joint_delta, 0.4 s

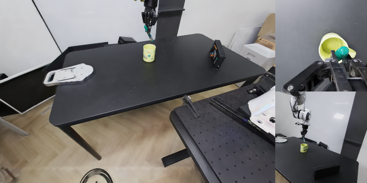R joints 1 34 22 -94 -7 124 100, 630 240 206, -7 10 -99, 97 22 -5, 17. Camera -55 535 457, 65 -21 -73, -32 -95 -2

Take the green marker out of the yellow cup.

R384469556454572447265483
